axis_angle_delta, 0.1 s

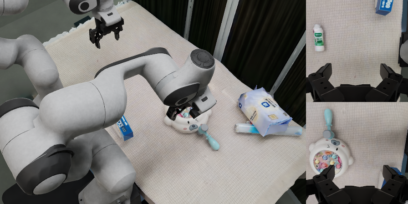R 327 -252 288, 0 12 -99, -100 1 0, 85. L 300 217 280, -4 -2 -100, -100 3 4, 85. Camera -90 -624 1197, 33 43 -84, 80 -61 0

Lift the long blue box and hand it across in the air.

right position: -0.2 0.1 -1.0; rotation: 1.00 -0.02 0.00 3.7
left position: -1.2 -2.2 -1.1; rotation: -0.87 -0.29 -0.40 1.1
